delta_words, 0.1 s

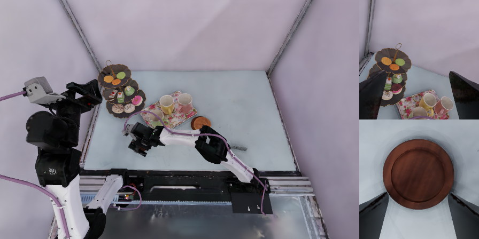R -218 929 381, -56 80 21, 36 1 93, 78. L -313 430 374, -14 -13 98, 93 -36 9, 84. Camera 951, -2 86 51, 100 2 0

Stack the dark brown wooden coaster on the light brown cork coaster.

R right 3 up 79 away 12 tipaway 3 cw 1 tipleft 7 close 5 L left 5 up 25 near 12 tipaway 5 ccw 2 open 1
